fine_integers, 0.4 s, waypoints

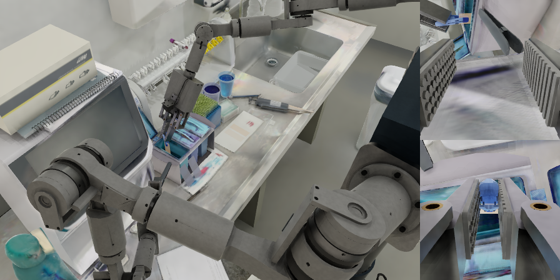R 567 106 162, 9 52 -85, 99 -17 0, 12. L 464 264 145, 55 -76 -34, -20 28 -94, 45. Camera 15 649 961, 39 -55 -73, -82 -58 0
56663,10572,16233,-20792,-17552,-5943,1191,46363,26439,14474,-7034,22105,-15414,4499

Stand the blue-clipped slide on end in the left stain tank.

56593,10582,13702,-20868,-17522,-5862,818,46361,26446,14467,-7048,22111,-15408,4652
